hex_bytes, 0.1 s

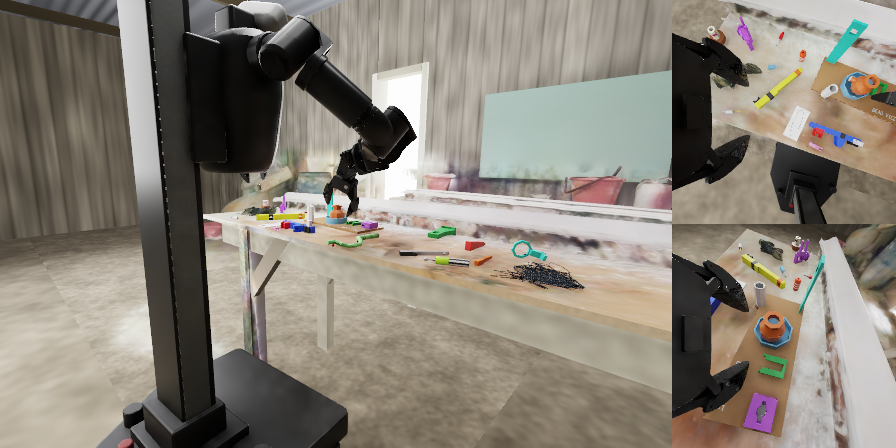R 5 195 1333, -21 86 46, 77 43 -47, 92. L -339 90 1452, 14 99 4, -43 10 -90, 92. Camera 258, 0 18 98, 100 0 0

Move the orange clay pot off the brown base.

84879183A6F97B5765000800800800800800800000
